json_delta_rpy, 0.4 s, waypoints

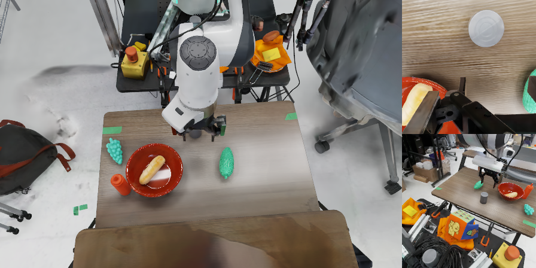R 569 6 86, 3 0 -100, 3 100 0, 75. Camera 949 9 862, -45 0 -89, 1 100 0

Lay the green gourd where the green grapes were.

{"arm": {"position": {"x": 53.4, "y": 77.0, "z": -16.9}, "rotation": {"roll": 0.1, "pitch": 1.7, "yaw": -3.2}, "grip": 1.00}}
